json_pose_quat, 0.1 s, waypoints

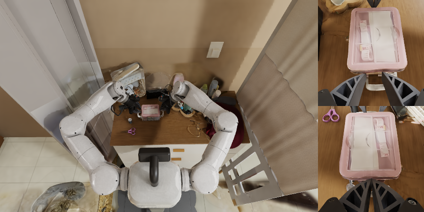R 490 -39 71, -1 50 -86, 100 3 0, 0. L 488 115 71, 2 -50 -87, -100 -2 -1, 35. Camera -160 -17 1104, 55 0 -83, 0 -100 0
{"right": {"position": [0.490, -0.039, 0.071], "rotation": [0.186, -0.671, -0.694, -0.182], "gripper": 0.000}, "left": {"position": [0.488, 0.115, 0.071], "rotation": [0.178, 0.689, -0.677, 0.187], "gripper": 0.035}}

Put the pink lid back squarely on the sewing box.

{"right": {"position": [0.488, -0.051, 0.072], "rotation": [0.213, -0.667, -0.682, -0.210]}, "left": {"position": [0.479, 0.130, 0.070], "rotation": [0.203, 0.689, -0.662, 0.213], "gripper": 0.000}}
